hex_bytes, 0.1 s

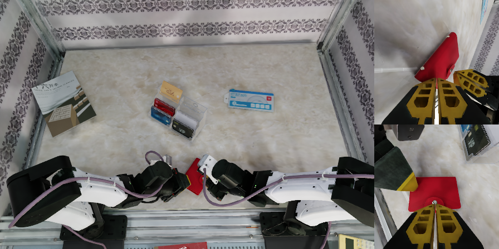R 34 904 303, -55 74 40, 57 -1 82, 0. L -33 914 290, 68 67 29, 62 -74 26, 0. Camera 942, -3 87 49, 100 4 0

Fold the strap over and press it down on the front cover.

83B80D7B17F17F5814FFF7FC8547A48267F2825FFF
